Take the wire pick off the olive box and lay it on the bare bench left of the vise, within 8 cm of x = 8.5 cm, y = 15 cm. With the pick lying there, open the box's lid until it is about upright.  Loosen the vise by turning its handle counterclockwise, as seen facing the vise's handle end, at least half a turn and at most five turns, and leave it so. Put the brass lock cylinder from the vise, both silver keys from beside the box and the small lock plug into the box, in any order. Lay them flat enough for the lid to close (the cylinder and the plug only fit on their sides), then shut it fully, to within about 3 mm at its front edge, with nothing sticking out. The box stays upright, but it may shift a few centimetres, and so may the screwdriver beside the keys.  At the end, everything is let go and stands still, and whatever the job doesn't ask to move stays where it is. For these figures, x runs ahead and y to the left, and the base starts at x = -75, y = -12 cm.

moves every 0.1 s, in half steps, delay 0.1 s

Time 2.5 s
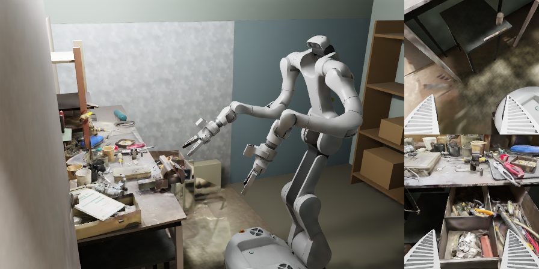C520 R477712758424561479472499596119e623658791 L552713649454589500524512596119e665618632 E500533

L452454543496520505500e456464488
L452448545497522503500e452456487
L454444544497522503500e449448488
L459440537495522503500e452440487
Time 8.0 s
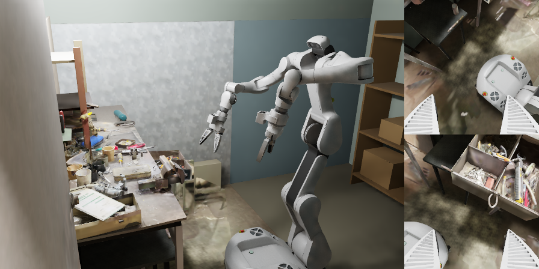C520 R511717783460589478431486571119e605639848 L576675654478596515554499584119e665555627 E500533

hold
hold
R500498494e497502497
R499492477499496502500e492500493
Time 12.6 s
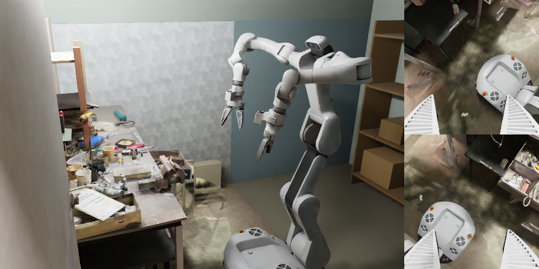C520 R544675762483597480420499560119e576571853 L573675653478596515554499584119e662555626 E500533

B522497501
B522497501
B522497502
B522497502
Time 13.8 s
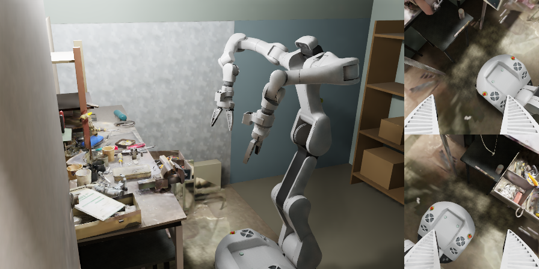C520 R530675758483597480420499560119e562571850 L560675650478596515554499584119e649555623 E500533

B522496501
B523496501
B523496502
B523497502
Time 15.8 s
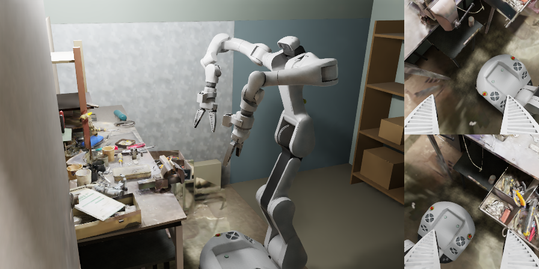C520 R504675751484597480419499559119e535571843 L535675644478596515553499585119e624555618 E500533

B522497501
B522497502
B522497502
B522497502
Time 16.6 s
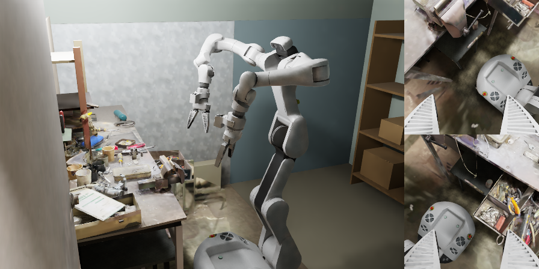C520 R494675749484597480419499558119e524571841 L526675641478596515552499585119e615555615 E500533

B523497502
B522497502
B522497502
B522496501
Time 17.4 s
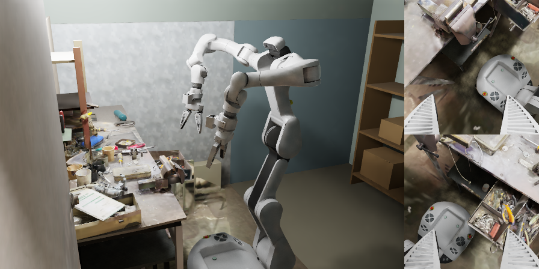C520 R484675746484597480419499558119e514571838 L516675638478596514552499585119e606555613 E500533

B522497502
B522497501
B522497501
B522497502
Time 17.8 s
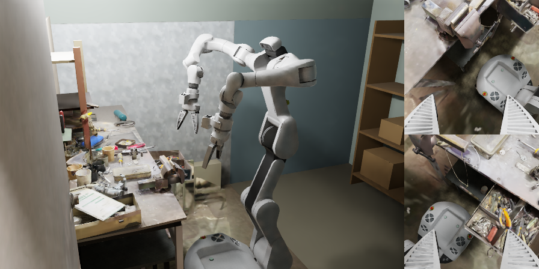C520 R480675744484597480418499558119e509571837 L512675637478596514552499586119e601555612 E500533

B522496502
B522496502
B523496502
B523496501
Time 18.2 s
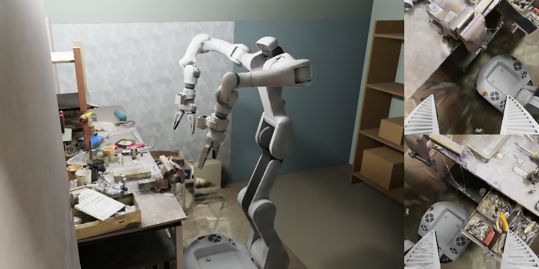C520 R475675743484597480418499558119e503571835 L507675636478596514552499586119e596555611 E500533

B523497501
B522497502
B522497502
B522497501
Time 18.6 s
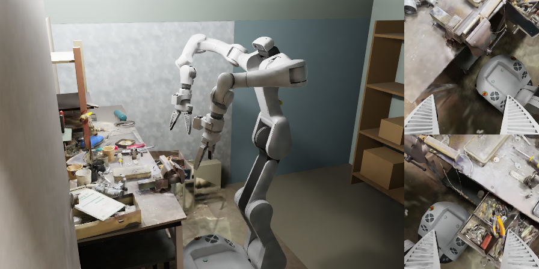C520 R469675742484597479418499557119e498571834 L502675634478596514551499586119e591555610 E500533

B522497501
B522496501
B522496502
B522496502
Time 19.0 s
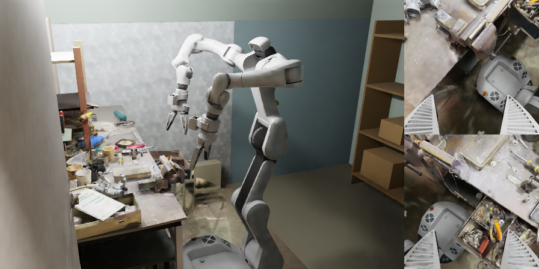C520 R464675740484597479418499557119e493571832 L497675633477596514551499586119e587555608 E500533

B522496502
B522497501
B522497501
B522497501
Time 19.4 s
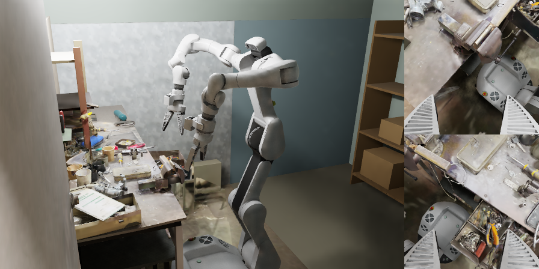C520 R459675739484597479418499557119e488571831 L493675632477596514551499586119e582555607 E500533

B522497502
B522496502
B522496502
B522496502
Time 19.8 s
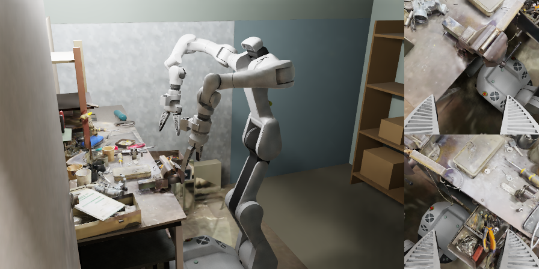C520 R455675737484597479418499557119e483571830 L488675630477596514551499586119e578555606 E500533

B522497501
B522497501
B522497502
B522497502
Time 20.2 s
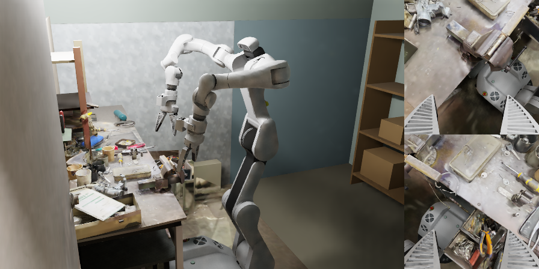C520 R450675736484597479418499557119e478571828 L484675629477596514551499586119e574555605 E500533

B522496502
B517497501
B512497501
B508498500
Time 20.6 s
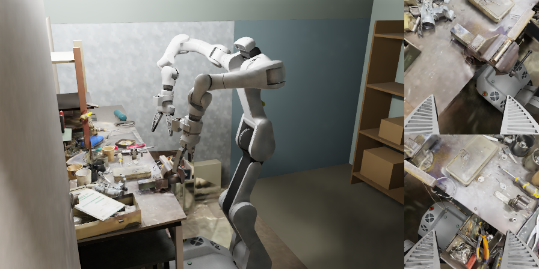C520 R445675734484597479418499557119e473571827 L479675627477596514550499586119e569555604 E500533

hold
hold
hold
hold
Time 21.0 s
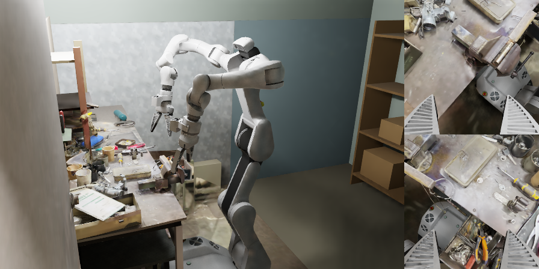C520 R444675734484597479418499557119e472571827 L478675627477596514550499586119e568555604 E500533

hold
R489506483497504501460
R481512471497508503460
R480516469497508503460
R490510481497504503460
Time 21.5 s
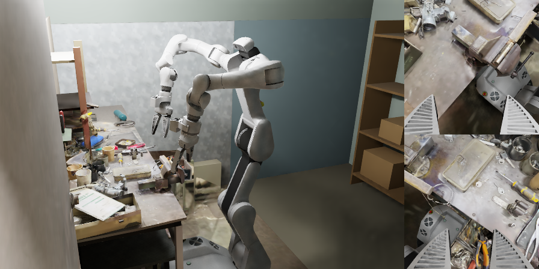C520 R442676731482596478419498559070e470570825 L478675627477596514550499586119e568555604 E500533

R493508485497502501460
R489508483497502501474
R487508482499504504490
R489508485
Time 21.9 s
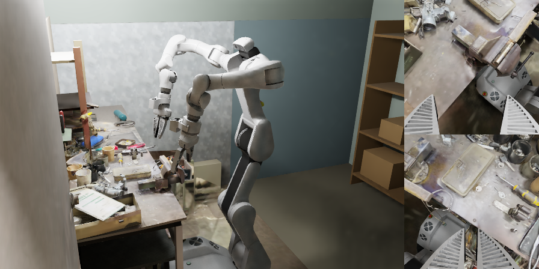C520 R440678727480595477421498561018e469571823 L478675627477596514550499586119e568555604 E500533

R494506487
R496506488498502499500
R496504488
R495504490497502501500
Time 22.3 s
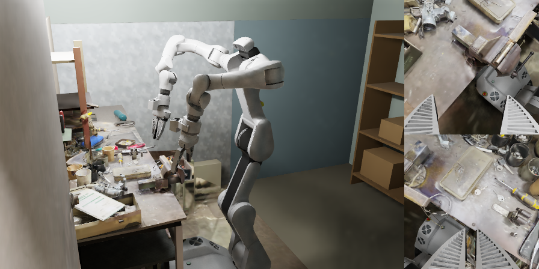C520 R438679725478595477422497562016e467571821 L478675627477596514550499586119e568555604 E500533

R495504490
R498504495
R497502497
R495500496
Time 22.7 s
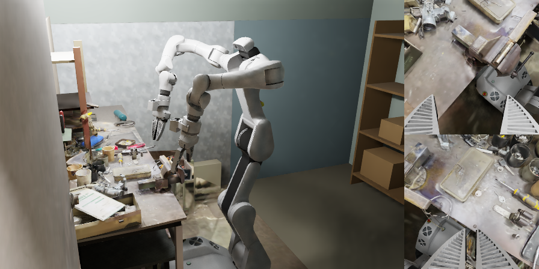C520 R438679724478595476422498562016e467571820 L478675627477596514550499586119e568555604 E500533

R494500498
R496500499
R496500499
R496500499
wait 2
R495502496e497500497
R489508483497504501500e492500488
R485514467496508505500e485498477
R481524454495510507500e477498464
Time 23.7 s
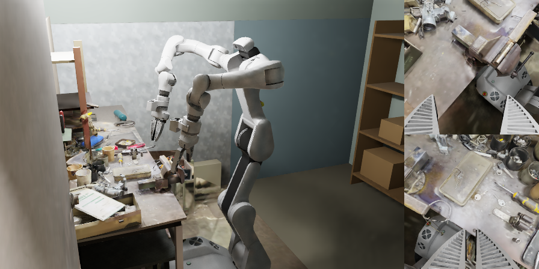C520 R435680720475593475424497565016e465571818 L478675627477596514550499586119e568555604 E500533

R480532445493512506500e473500453
R476536438491514507500e469502446
R476538433491514507500e470506438
R478538432490514509500e470510431
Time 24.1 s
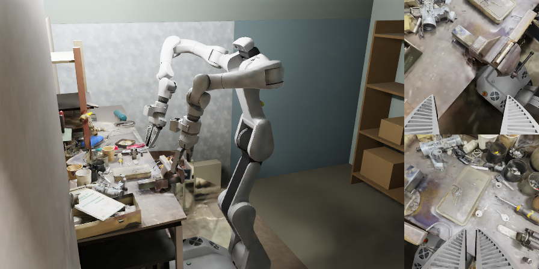C520 R429684709467590472430497571016e461571810 L478675627477596514550499586119e568555604 E500533

R482538434490516509500e474512428
R488536436490514509500e476516427
R489532443490512509500e481518431
R495530451493512508500e485518439
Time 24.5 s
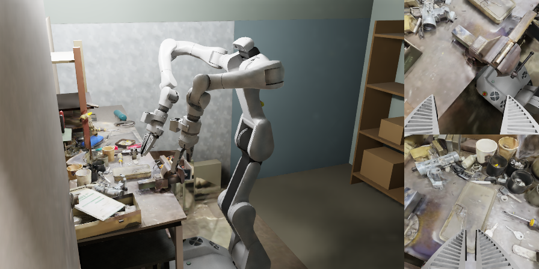C520 R424690695457585468438498578016e456573797 L478675627477596514550499586119e568555604 E500533

R500524461493510506500e490516447
R504520472494506504500e493512461
R503514486e496508477
R503510497e498504489
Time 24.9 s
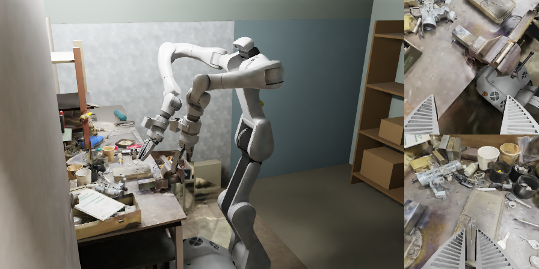C520 R423693686451581466442499582016e454576787 L478675627477596514550499586119e568555604 E500533

R502506505
R502504505
R502504505
R502504505
R501504503
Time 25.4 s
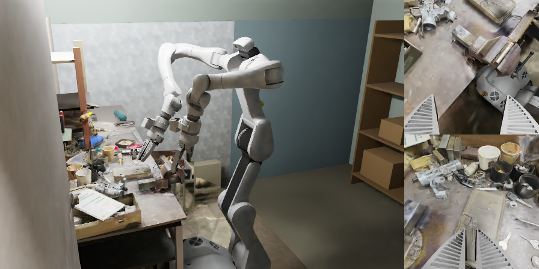C520 R423693686451581467443499582016e454576787 L478675627477596514550499586119e568555604 E500533

R501502503
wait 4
R491518495
R484532492
R488528493
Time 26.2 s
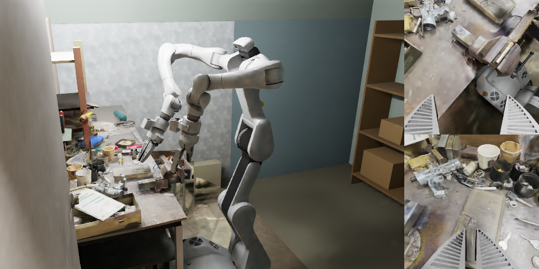C520 R421696686451581467443499582016e454578785 L478675627477596514550499586119e568555604 E500533

R492524493
R491524490e498504482
R495520492e498500482
R493512491
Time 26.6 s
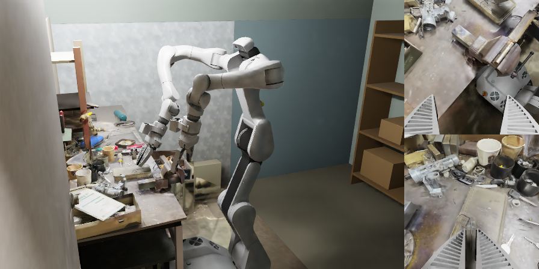C520 R420700685451581467443499582016e453580783 L478675627477596514550499586119e568555604 E500533

R492510493
R495514496
R497514497
R499512497
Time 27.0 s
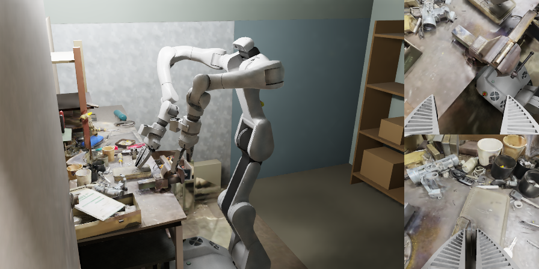C520 R418702684451581467443499582016e453581781 L478675627477596514550499586119e568555604 E500533

R503512499
R503514499
R502514501
R501508498499498502495e500496494
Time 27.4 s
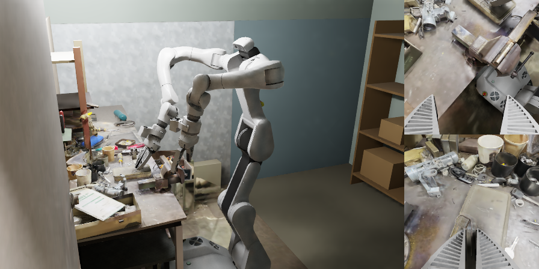C520 R418704684451581467443499582016e453582781 L478675627477596514550499586119e568555604 E500533

R502506501500498500495e500494494
R502504501500498500495
R500506504501498498495
R500506504503500499495
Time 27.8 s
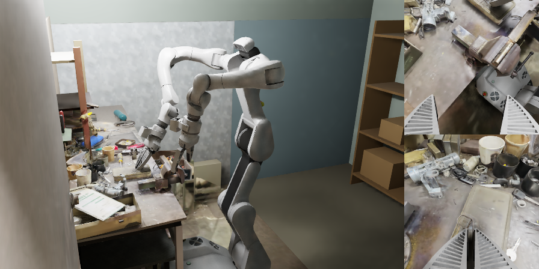C520 R419704683451580465442500582005e454581780 L478675627477596514550499586119e568555604 E500533

R500504506
R500504506
R500504504
R500504504
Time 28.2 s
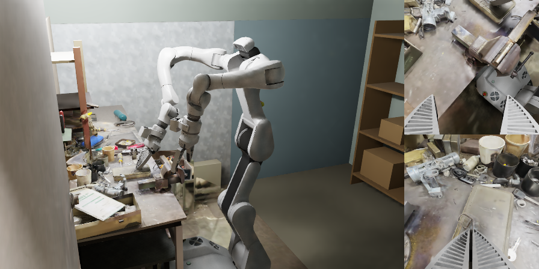C520 R418704683451581466443499582001e454581780 L478675627477596514550499586119e568555604 E500533

R500504504
R500504504
R501504503
R501504503
R501504503
R501504503
R501504503
R501504503
R499504502
R499504502
R501504503
R501504503
R501504503
R501482503
R501460503
R497444497
R495438492
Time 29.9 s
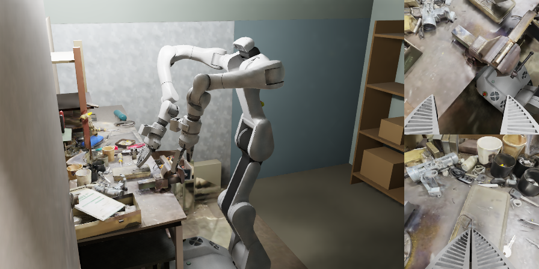C520 R419699685452581468443499582000e454578781 L478675627477596514550499586119e568555604 E500533

R496460492
R496482492
R500494494
R500496494
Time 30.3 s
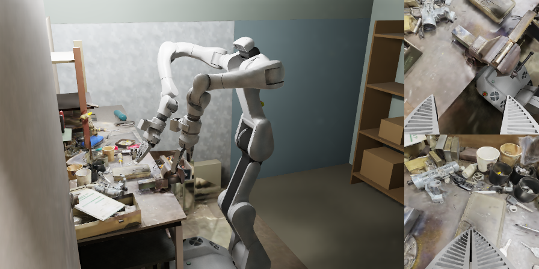C520 R418695685451581468443499582000e454574782 L478675627477596514550499586119e568555604 E500533

R500496494
R500496494
R500496494
R501498496
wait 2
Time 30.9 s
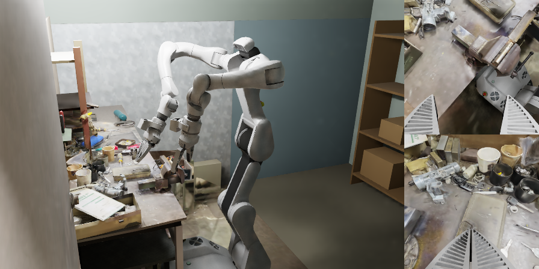C520 R419694684451581467443499582000e454574782 L478675627477596514550499586119e568555604 E500533

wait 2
R497518497499508502516
R497532497499514502516
R503532497499512497511
R504530500499508497500
